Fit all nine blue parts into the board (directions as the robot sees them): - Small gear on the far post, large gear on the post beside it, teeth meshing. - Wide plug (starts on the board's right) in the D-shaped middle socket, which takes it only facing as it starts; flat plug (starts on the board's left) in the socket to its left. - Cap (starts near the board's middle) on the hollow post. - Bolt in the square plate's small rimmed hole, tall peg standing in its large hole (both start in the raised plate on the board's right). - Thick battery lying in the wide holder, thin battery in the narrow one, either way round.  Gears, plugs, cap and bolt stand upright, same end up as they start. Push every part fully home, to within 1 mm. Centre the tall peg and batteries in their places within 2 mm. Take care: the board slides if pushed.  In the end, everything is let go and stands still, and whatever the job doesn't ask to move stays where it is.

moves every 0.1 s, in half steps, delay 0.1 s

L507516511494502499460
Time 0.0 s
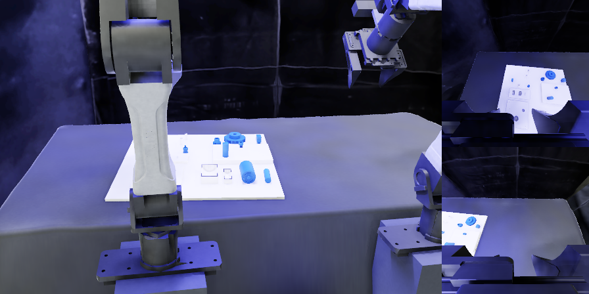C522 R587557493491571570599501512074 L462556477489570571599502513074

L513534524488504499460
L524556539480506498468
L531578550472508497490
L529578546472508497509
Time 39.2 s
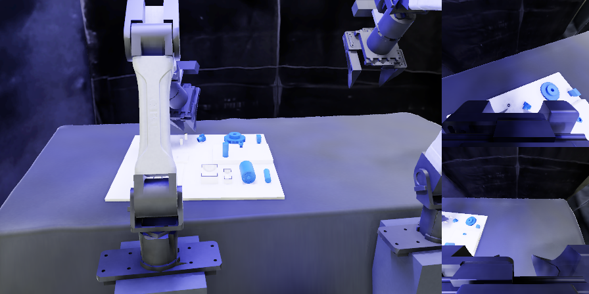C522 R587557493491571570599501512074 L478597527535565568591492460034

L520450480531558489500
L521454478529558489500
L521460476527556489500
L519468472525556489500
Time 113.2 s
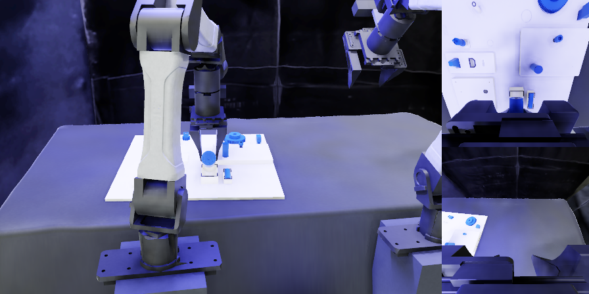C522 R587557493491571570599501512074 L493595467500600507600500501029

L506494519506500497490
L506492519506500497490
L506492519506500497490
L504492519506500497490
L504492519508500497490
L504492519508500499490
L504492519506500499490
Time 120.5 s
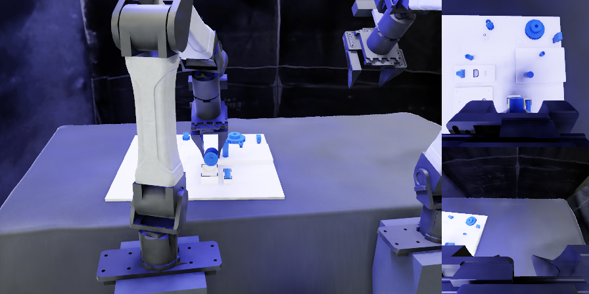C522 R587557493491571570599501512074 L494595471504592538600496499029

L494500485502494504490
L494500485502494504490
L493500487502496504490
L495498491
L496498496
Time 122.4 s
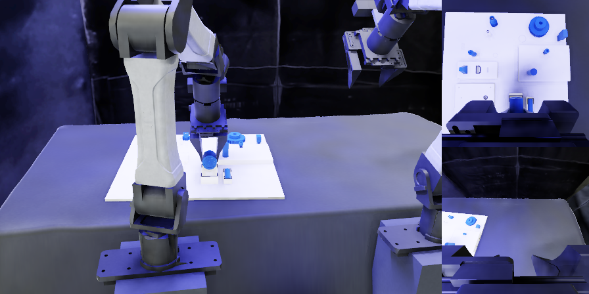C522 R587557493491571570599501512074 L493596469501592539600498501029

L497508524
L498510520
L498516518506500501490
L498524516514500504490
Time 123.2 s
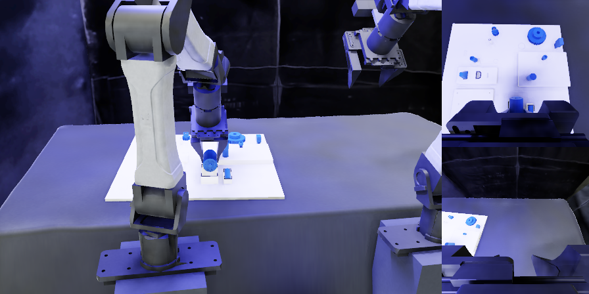C522 R587557493491571570599501512074 L493598473501587550600499501029

L498534502511500505490
L496536498509500505490
L496536496
L495536493496500504490
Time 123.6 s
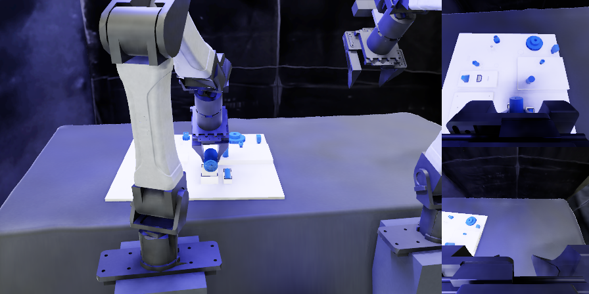C522 R587557493491571570599501512074 L494598474500581559600499501029

L495536491492500503490
L493536487489502505490
L494536485487502505490
L494536485487502505490
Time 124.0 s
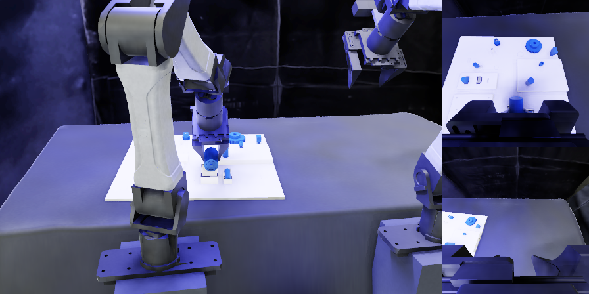C522 R587557493491571570599501512074 L494598475500579561600499501029

L494536485487502505490
L494536485487502505490
L494536485487502505490
L494536485487502505490
L494536485487502505490
L494536485487502505490
L494536485487502505490
L495524487492502503490
L495512489494502501490
L497498494500502500490
L496484496504502498490
L498472498508502499490
L500460502510502497490
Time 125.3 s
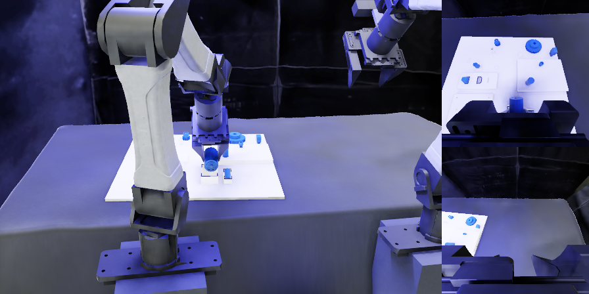C522 R587557493491571570599501512074 L494598475500578562600498501029

L499454506513502495490
L500458504512502497490
L499474492502500498490
L496488479494500501490
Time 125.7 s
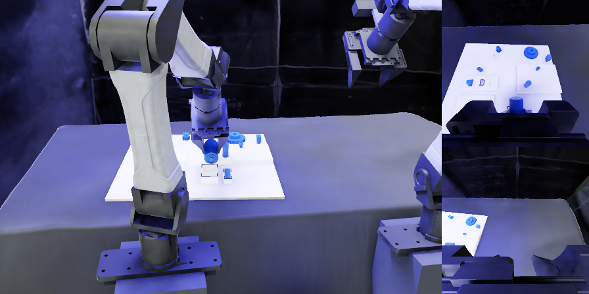C522 R587557493491571570599501512074 L494592475502574567600496501029

L495500469488500503490
L496502465486500502490
L496500467486500502490
L497502473488500503490
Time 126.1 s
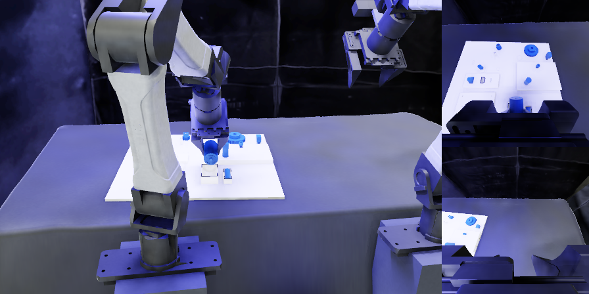C522 R587557493491571570599501512074 L494593473502576565600497501029

L497506475490500501490
L498504482492500501490
L498506484494500501490
L498510486
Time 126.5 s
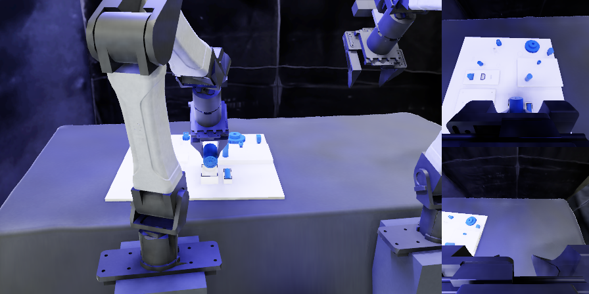C522 R587557493491571570599501512074 L493594471501578562600498501029

L497510488
L499504492
L500498496
L500498496
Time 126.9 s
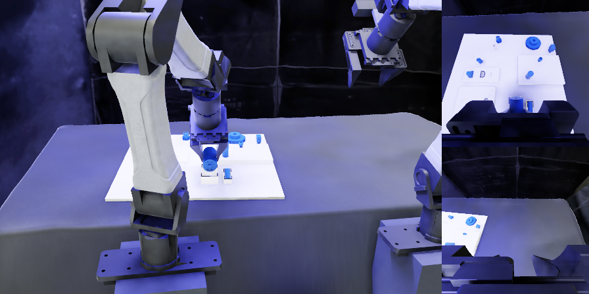C522 R587557493491571570599501512074 L493595470501579561600498501029

hold
hold
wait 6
L500496502
L502494504
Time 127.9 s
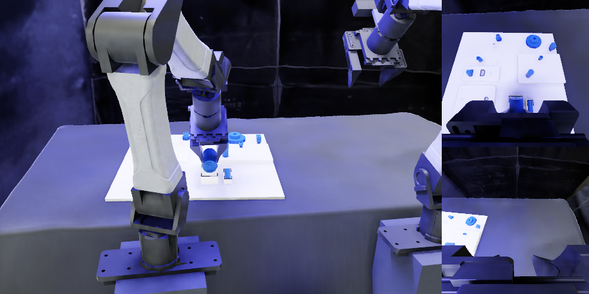C522 R587557493491571570599501512074 L493596469500580560600499501029

L502494504
L502494504
L502502502498500500490
L502508498496500502490
L500516498494500501490
L500520498492500503490
L498526496490500503490
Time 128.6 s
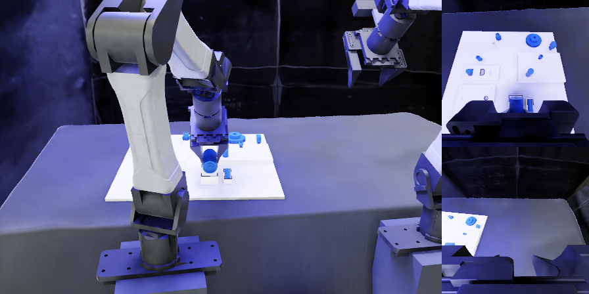C522 R587557493491571570599501512074 L493596468500581559600499501029

L498532496488500503490
L500524502492500503490
L501516508
L500508514498500500490
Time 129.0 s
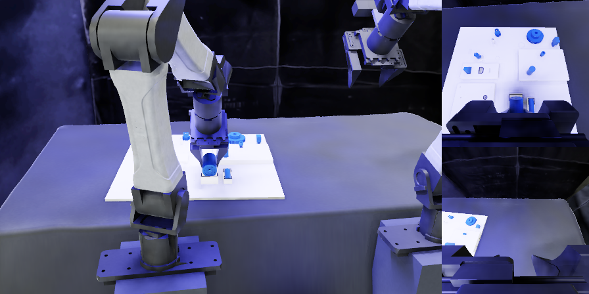C522 R587557493491571570599501512074 L493598468500582557600500501029

L502504520502500500490
L502502518
L502504518
L500506516510498499490
L500510514516498500490
L499514510522498498490
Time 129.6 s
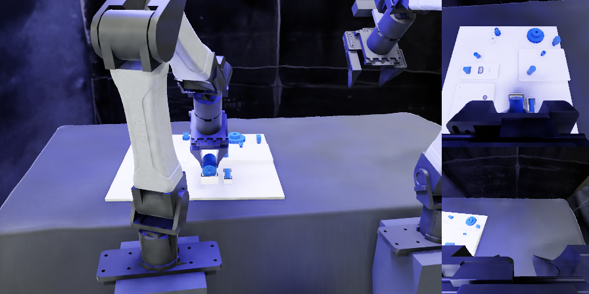C522 R587557493491571570599501512074 L493599468499582557600500501029

L500516502527498497490
L500512504530498497490
L500516502528498497490
L500518502520498498490
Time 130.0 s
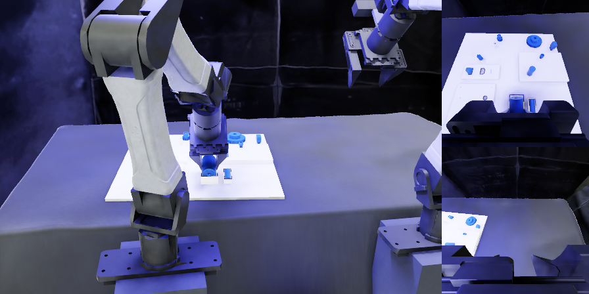C522 R587557493491571570599501512074 L493599468499574567600499502029

L500520502510498499490
L500520502
L500520502
L498520500
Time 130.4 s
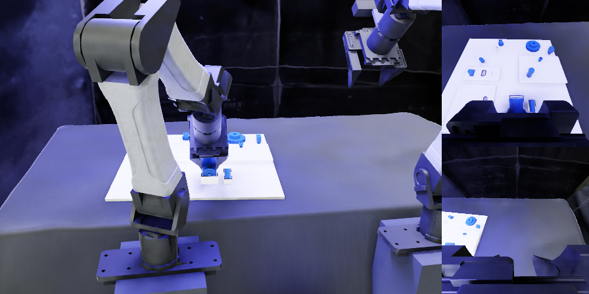C522 R587557493491571570599501512074 L493599468499570572600499502029

L498520500
L498518498
L498514498
L498510496
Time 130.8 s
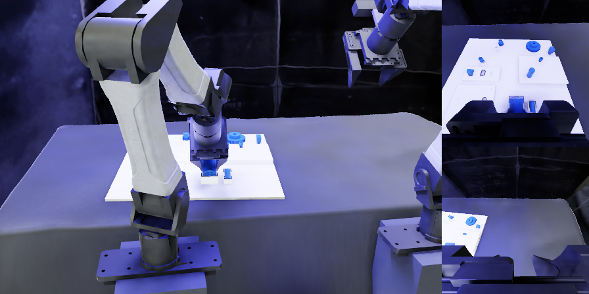C522 R587557493491571570599501512074 L493601468499569573600498502029

L498510496
L498510496
L498510496
L498508496
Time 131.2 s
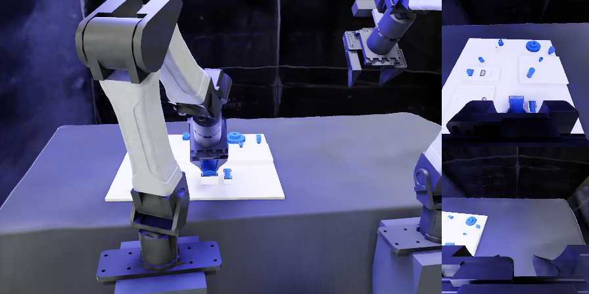C522 R587557493491571570599501512074 L493601468499569573600498502029

L498508496
L498508496
L498508496
L498508496
L498508496
L498508496
L498508496
L498508496498500500514
L498506496498500500510
L498506496498500500510
L494508495
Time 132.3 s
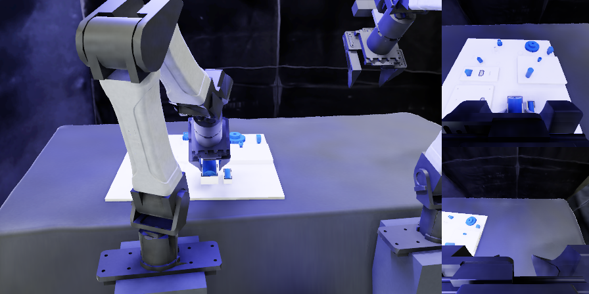C522 R587557493491571570599501512074 L494601469500568573600498502039

L495508493
L497508494
L498480500504500496500
L501454506515500494500
L503424510525500489500
L504396515536500486500
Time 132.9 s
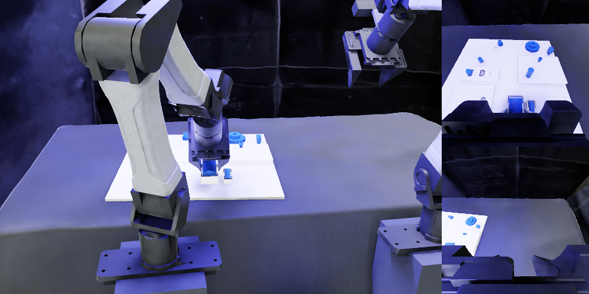C522 R587557493491571570599501512074 L493601468500568573600498502038

L504394517536502486500
L503408510530502487500
L506442517513504495500
L513464526498508500500
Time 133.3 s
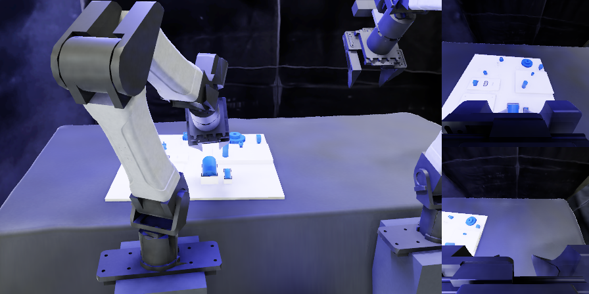C522 R587557493491571570599501512074 L494588470504555583600491501038

L523474545483514504500
L534470560475520507500
L539470565469526507500
L542476559467530508500
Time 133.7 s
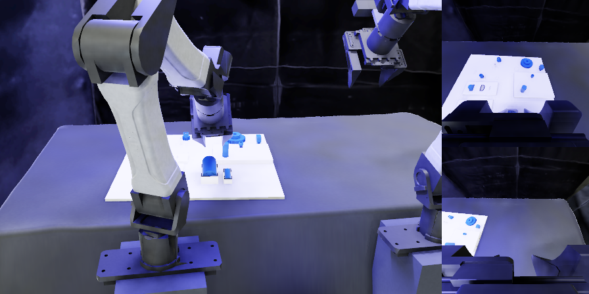C522 R587557493491571570599501512074 L497588478504563578600494500038

L539486551461530510500
L537492544458530511500
L536492540456532511500
L532490538454532511500
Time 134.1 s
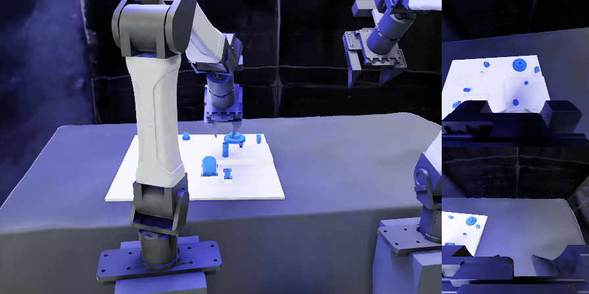C522 R587557493491571570599501512074 L503588490508576565600498490038

L530488536454532511500
L527488529454530511500
L515488506463524508500
L510488497467522506500
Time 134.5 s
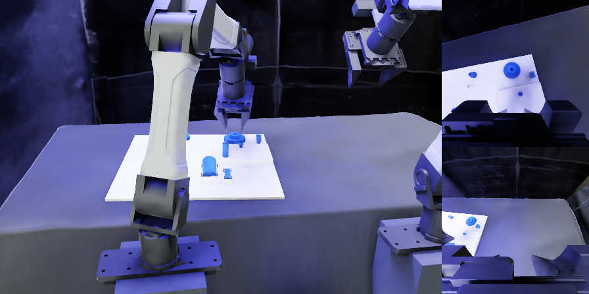C522 R587557493491571570599501512074 L509590501509587549598501480038

L509488491467520506500
L514484504471520505500
L514482504475518503500
L509484493480516502500
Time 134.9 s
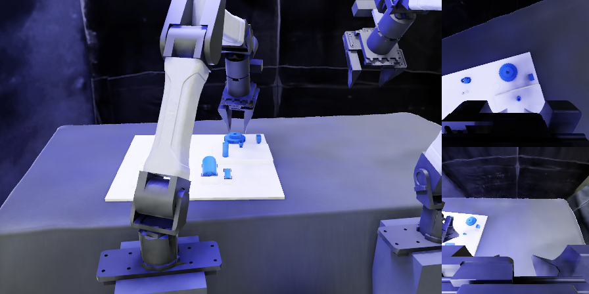C522 R587557493491571570599501512074 L511591505507593536597502474038

L505486489484512500500
L503490488488512499500
L507490493490510497500
L510490499492510495500
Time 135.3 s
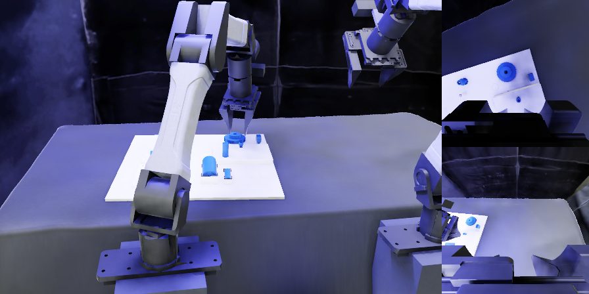C522 R587557493491571570599501512074 L511593505506595529596503472038

L510484503496510496500
L510480501499510494500
L508474499499510494500
L508474501499508494500
